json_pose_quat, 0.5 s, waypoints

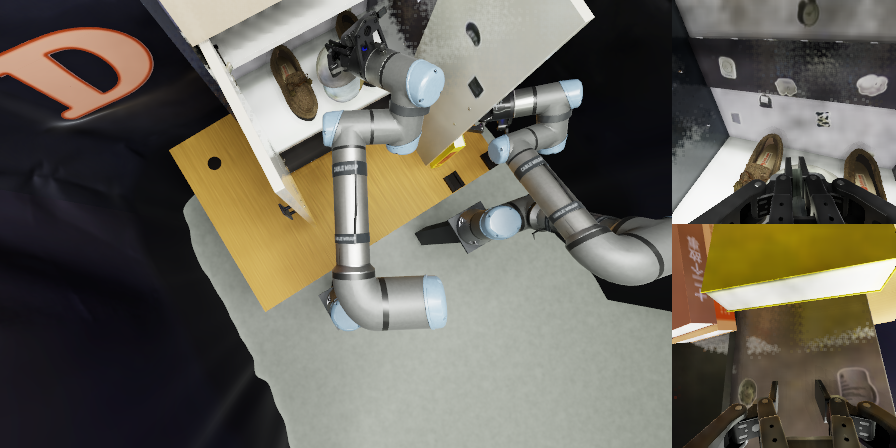R 389 -285 356, 45 78 -43, -87 50 0, 42. L 645 -6 564, 83 22 -51, 25 -97 -1, 11. Camera 204 233 1288, 7 -4 -100, -50 -87 0
{"right": {"position": [0.389, -0.285, 0.356], "rotation": [0.462, -0.421, 0.733, 0.269], "gripper": 0.042}, "left": {"position": [0.645, -0.006, 0.564], "rotation": [0.065, -0.863, -0.106, -0.490], "gripper": 0.011}}

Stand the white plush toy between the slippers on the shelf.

{"left": {"position": [0.732, 0.001, 0.563], "rotation": [0.054, -0.845, -0.137, -0.514], "gripper": 0.000}}
